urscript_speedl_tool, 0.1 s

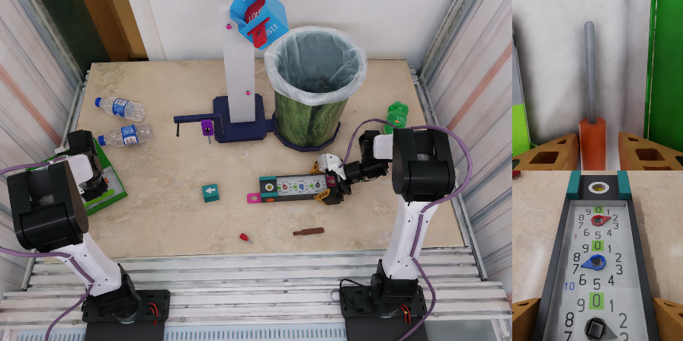R 162 944 486, -85 52 -6, -7 1 100, 68. L -472 945 481, -39 89 21, -50 -40 77, 22. Camera 967, 0 87 49, 100 1 0

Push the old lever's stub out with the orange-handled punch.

speedl(in_tool([0.000, 0.000, 0.000, 0.00, 0.00, 0.00]), a=5) # right
rq_move(181) # right
speedl(in_tool([-0.003, 0.001, 0.004, 0.00, -0.03, 0.02]), a=5) # left
rq_move(235) # left
